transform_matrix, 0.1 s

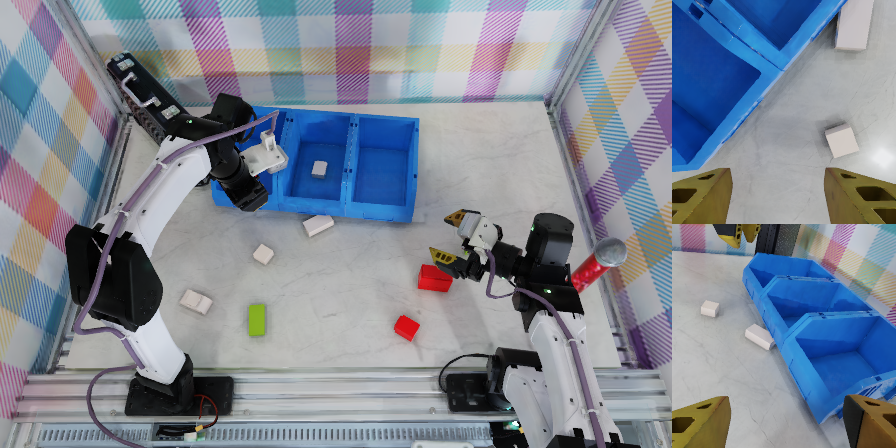R 235 -191 202, 56 79 -25, 83 -50 27, 59. L 362 173 173, 24 -13 -96, -82 -56 -13, 48. Camera -165 -12 950, 50 1 -87, -1 -100 -2
right matrix: -0.090 0.826 0.556 0.235 0.356 -0.495 0.792 -0.191 0.930 0.269 -0.250 0.202; gripper: 0.059
left matrix: 0.523 -0.817 0.241 0.362 -0.818 -0.561 -0.126 0.173 0.239 -0.131 -0.962 0.173; gripper: 0.048

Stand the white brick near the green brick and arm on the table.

right matrix: -0.135 0.834 0.535 0.230 0.324 -0.473 0.819 -0.186 0.936 0.284 -0.206 0.208
left matrix: 0.361 -0.911 0.200 0.328 -0.908 -0.392 -0.147 0.190 0.212 -0.129 -0.969 0.172; gripper: 0.053
